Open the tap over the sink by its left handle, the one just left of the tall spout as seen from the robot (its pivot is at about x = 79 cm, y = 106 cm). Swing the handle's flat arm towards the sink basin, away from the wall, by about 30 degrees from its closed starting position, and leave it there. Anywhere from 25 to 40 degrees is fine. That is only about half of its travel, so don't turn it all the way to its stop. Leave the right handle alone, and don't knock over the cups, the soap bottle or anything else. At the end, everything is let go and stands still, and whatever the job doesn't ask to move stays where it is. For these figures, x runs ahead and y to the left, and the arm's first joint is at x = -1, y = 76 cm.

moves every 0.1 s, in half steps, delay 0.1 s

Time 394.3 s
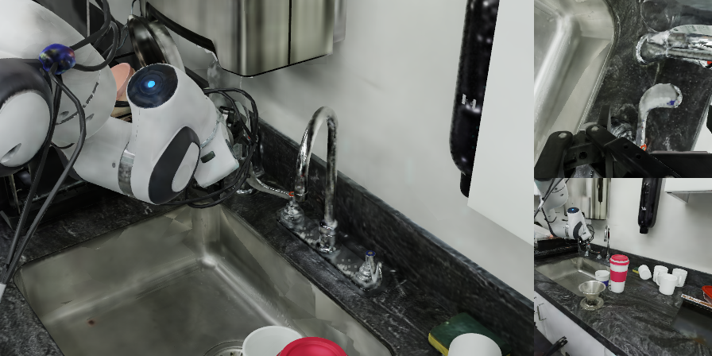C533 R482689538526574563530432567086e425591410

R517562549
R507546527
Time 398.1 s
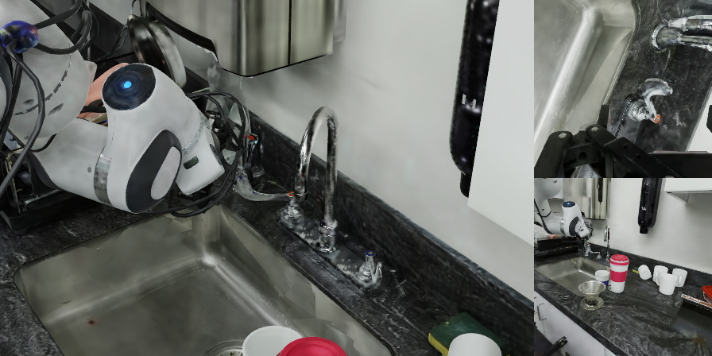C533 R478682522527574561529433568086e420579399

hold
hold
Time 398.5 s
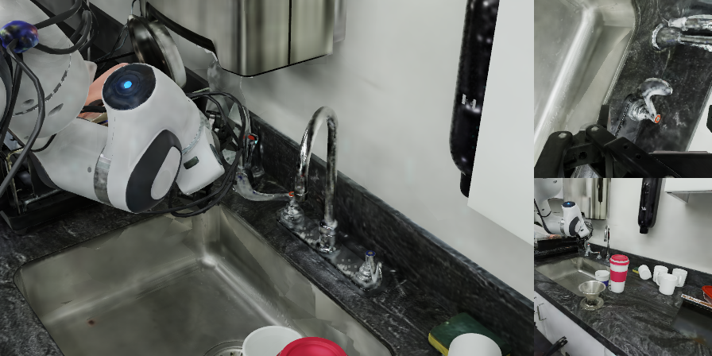C533 R479682522527574561529433568086e420579399

hold
hold
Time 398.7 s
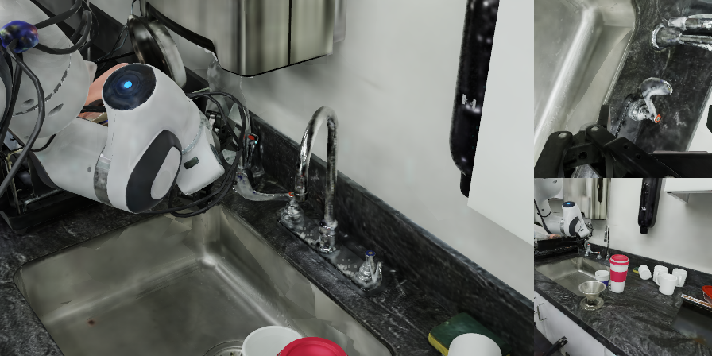C533 R479682522527574561529433568086e420579399

hold
hold
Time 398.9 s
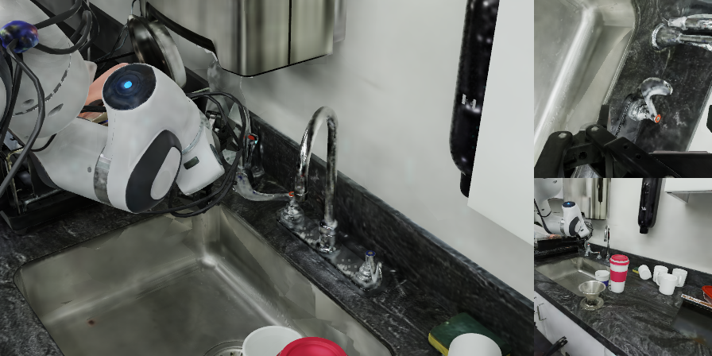C533 R479682522527574561530433568086e420579399

hold
hold
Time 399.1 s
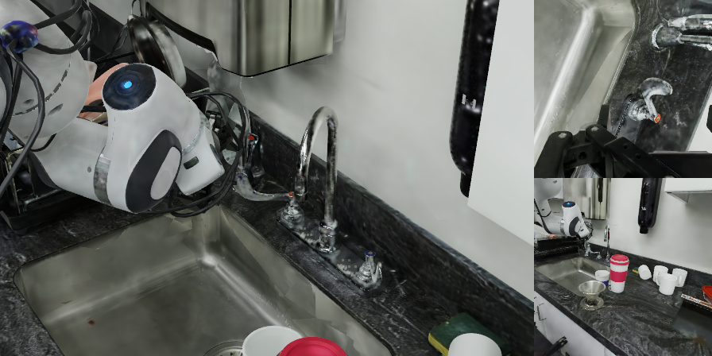C533 R479682522527574561530433568086e420579399

done
